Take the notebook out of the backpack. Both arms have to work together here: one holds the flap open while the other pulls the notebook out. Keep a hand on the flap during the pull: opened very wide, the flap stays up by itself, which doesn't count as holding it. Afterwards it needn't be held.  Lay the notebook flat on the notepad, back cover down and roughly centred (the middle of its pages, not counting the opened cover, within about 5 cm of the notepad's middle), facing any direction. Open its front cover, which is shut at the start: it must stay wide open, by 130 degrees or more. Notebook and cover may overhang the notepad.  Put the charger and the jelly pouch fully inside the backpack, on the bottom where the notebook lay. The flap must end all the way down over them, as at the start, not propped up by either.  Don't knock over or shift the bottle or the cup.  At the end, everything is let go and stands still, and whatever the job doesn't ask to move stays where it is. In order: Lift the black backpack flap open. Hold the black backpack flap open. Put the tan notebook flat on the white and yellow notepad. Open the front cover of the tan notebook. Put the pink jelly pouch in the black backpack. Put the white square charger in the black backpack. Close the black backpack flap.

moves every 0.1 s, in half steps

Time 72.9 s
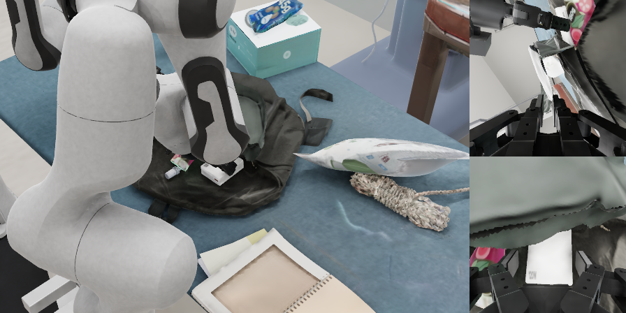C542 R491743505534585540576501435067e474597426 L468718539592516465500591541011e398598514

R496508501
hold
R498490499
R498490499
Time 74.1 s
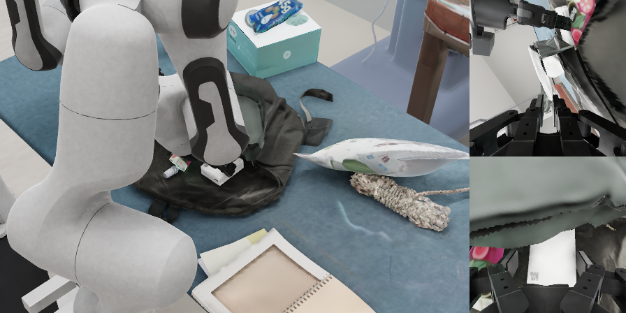C542 R490744505534585540576500435068e474598427 L468718539592516465500591541011e398598514

R500496494
R501498496
hold
hold
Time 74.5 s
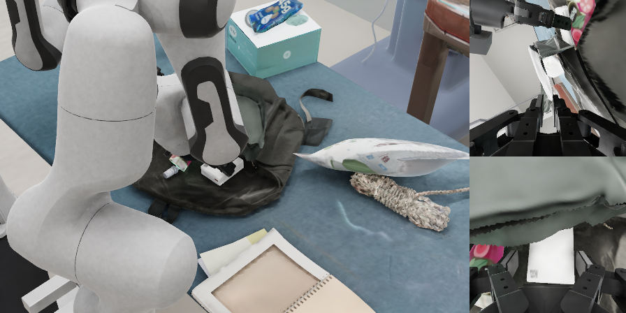C542 R490743505534585540576500435068e473596426 L468718539592516465500591541011e398598514

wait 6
R491478488
R481452476
R479450476
R476432465
R476420455
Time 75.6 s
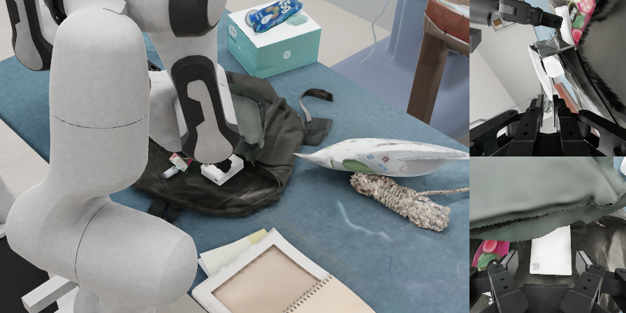C542 R488738502535584541575501434068e470593420 L468718539592516465500591541011e398598514

R490418438488496509500
R506418426481492515500
R513438439483492515500
R529444435482492517500 L500500500500500500521
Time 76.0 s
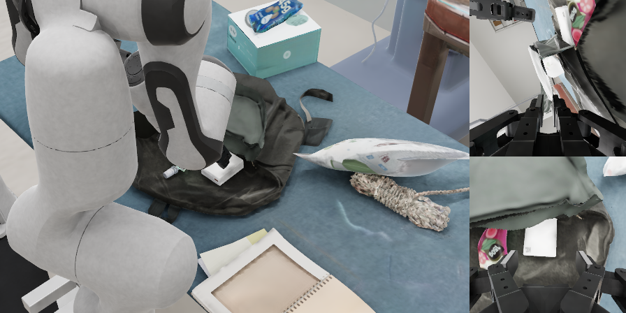C542 R488728494530589534576499435068e467588408 L468718539592516465500591541011e398598514

R533450429480492520500 L500500500500500500521
R530458439482490517500e470480409 L500500500500500500521
R538452430478488520500e472482390 L498494492513504493511
R544442421477486522500e479484371 L494488485526506487500
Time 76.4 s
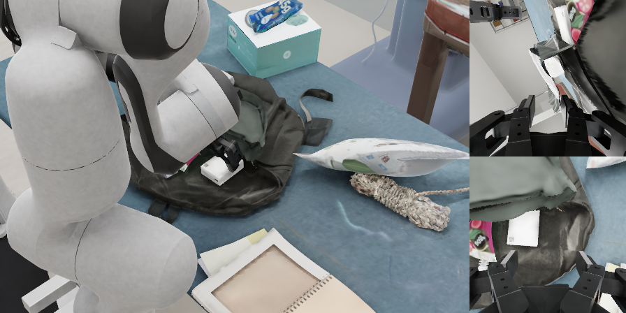C542 R493724487523594525577498436068e464585398 L468718538592516465501590544032e398598514

R537446427481488521500e487488377 L494486483527506485500
R535440419477486524500e497494367 L492482477530506482500
R532436415478486526500e504500365 L489476472534506481500
R521442437483488523500 L489478472529506482500
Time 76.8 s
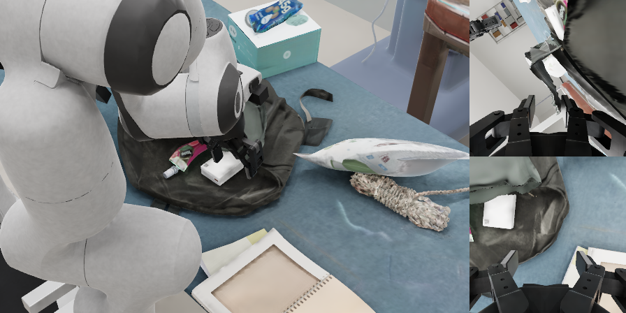C542 R500718475513598512580497440068e463584384 L468718537592515463510581558032e398598514

R509458465494492516500 L486472469534506481500
R499476490501494510500 L485466465540508477500
R495490503504494507500 L482462463545508474500
R493496506503494505500 L481458459547508473500
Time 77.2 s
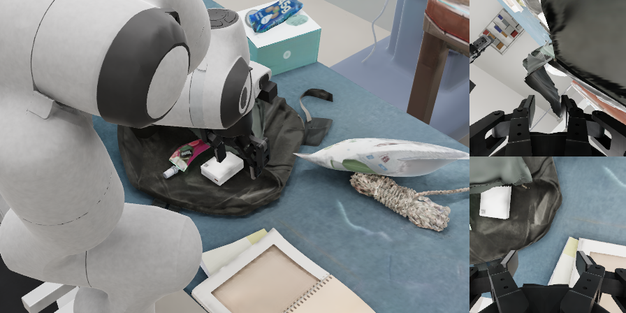C542 R501715472510599510581498441068e464585376 L467717534591512461521566572032e398598514

R496496507503496505500 L481458457549508473500
R500494506503496505500 L479458458549508473500
R502494508 L478462456549508473500
R504494507 L476466457549508473500
